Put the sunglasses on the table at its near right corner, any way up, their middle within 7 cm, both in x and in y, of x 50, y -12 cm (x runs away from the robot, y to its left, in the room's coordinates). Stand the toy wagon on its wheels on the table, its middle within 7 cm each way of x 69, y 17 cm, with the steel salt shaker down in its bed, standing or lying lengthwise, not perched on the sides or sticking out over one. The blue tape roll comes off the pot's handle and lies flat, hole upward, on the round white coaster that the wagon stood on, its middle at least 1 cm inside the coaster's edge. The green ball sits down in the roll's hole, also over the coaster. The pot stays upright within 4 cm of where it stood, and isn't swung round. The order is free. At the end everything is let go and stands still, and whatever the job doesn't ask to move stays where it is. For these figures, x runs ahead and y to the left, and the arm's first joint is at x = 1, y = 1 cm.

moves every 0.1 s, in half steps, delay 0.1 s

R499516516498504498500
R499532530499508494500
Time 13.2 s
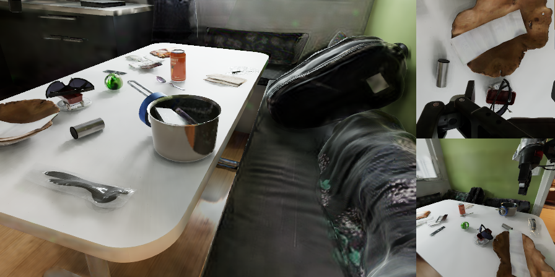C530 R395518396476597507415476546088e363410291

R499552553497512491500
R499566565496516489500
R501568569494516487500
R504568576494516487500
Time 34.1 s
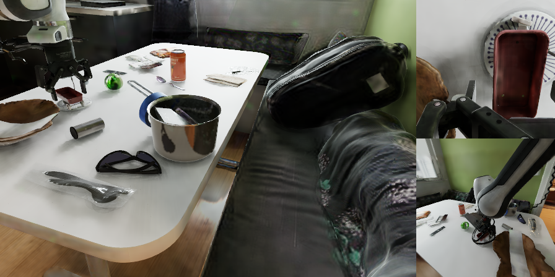C530 R397584439502600498565501576087e365448351

R496506512505500505460
R496506510505500505460
R496506510506500503460
R499504506504498503460
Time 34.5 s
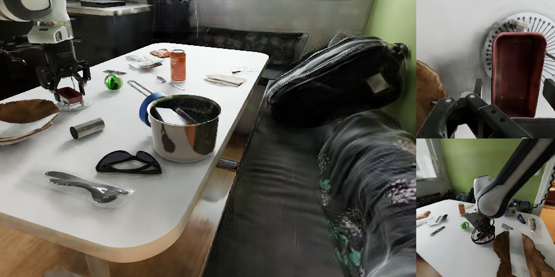C530 R396584440501600499566501576068e365448351

R497502504502498502460
R498500502502498500460
R498500500500500500460
R500500500500500500460
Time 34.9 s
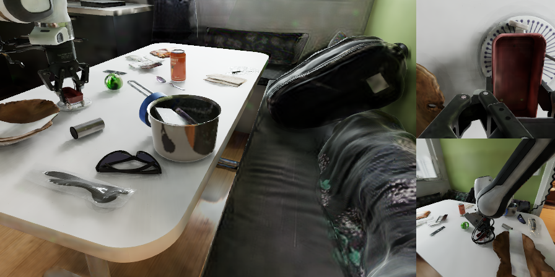C530 R396584441500600500565500576051e366448351

R498500498500500500460
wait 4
R506476499500496500490
R512454500500492500490
R536448506500478500490
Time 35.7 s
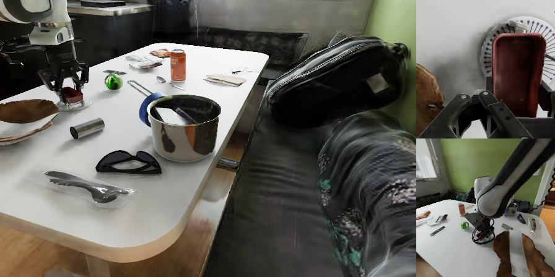C530 R396584441500600501564500577051e366448351

R560448508498464500490
R578460505496454499490
R586474504496450499490
R588484507496446499490
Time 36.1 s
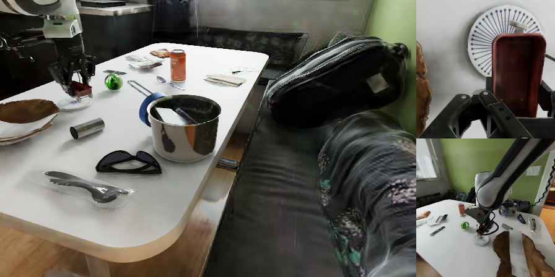C530 R405579443499600502548498588051e370448350

R585492510494444497490
R585500514494444497490
R584504518494444497490
R586504519494444497490
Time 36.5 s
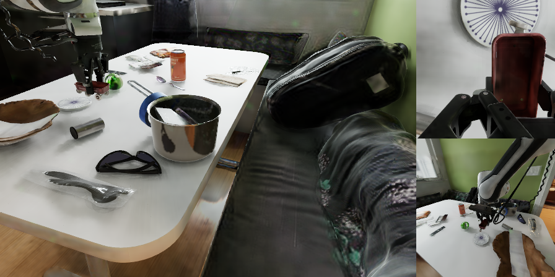C530 R416578445499600503525498597051e377450350

R588504519494444497490
R590502519494444497490
R588502521494446497490
R564502515495460495490
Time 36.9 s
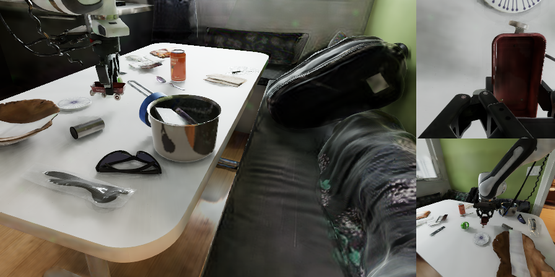C530 R428579447498600502497498600051e384455351

R559508514495466495490
R551512513495468495490
R543512511494472497490
R535518508494478497490
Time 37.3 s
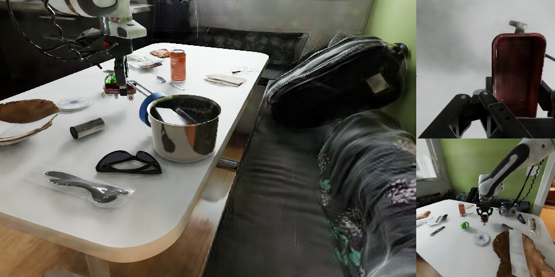C530 R436580449498600503480497598051e389460351

R530520503494484497490
R524520502493488495490
R520518501493492495490
R516516501495494495490
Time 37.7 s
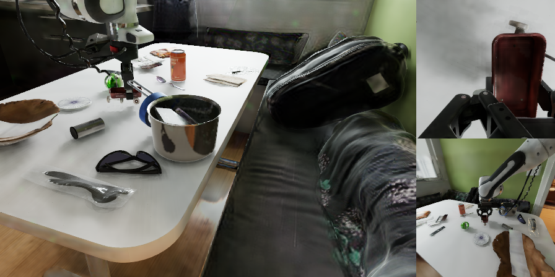C530 R439584450498600502472497596051e391465352

R514514498495496495490
R513510496495496495490
R514508498495496495490
R514506498495498495490
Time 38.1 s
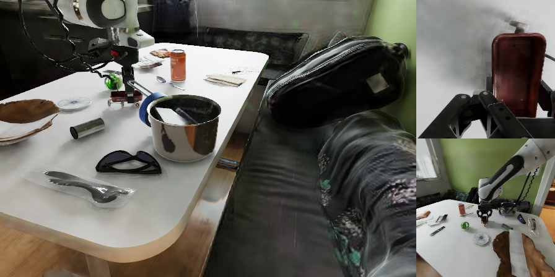C530 R439586450498600502471497596051e392467353

R512506498495498495490
R511506496495498495490
R511506494494498497490
R511506494494498497490
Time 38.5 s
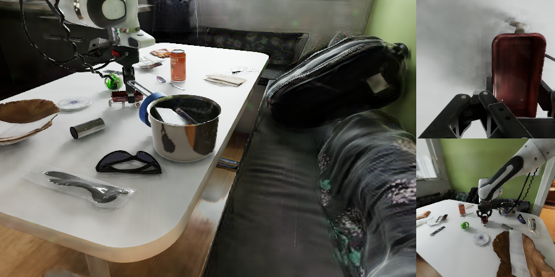C530 R440586450498600502471497596051e392468353

R511506494494498497490
R511506494494498497490
R509506493494498497490
R505506493
R503506494
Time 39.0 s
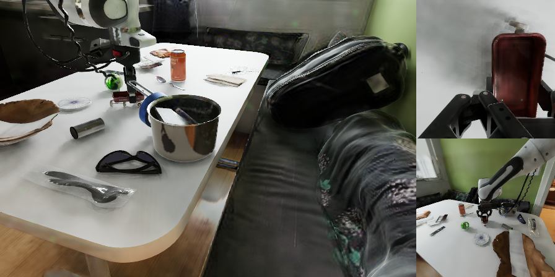C530 R441586450499600501469499595051e392469353

R501506496
R501504496
R501504496
R501504496
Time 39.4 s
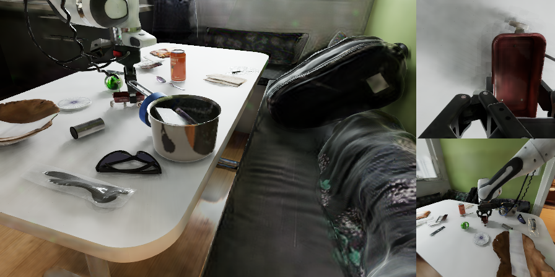C530 R441586450499600500469500595051e392469353

R501504496
R499504496
R499504496
R499504496
R499504496500502500524
R499504496500502500524
R499504496500502500524
R498500498500502498516
